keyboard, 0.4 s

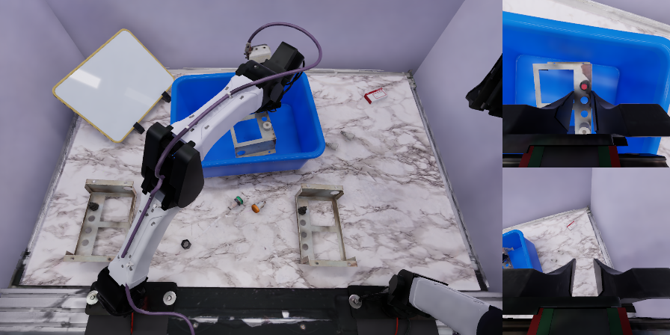R 442 383 355, 26 49 83, 95 0 -30, 40. L 29 607 526, -13 72 68, 97 -5 23, 37. Camera 715, 1 89 47, 100 -1 0

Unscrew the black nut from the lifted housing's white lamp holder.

R> a63 r2 s10 k2 q7 j21 L> a3 r77 s4 i7 e3 l4 x37
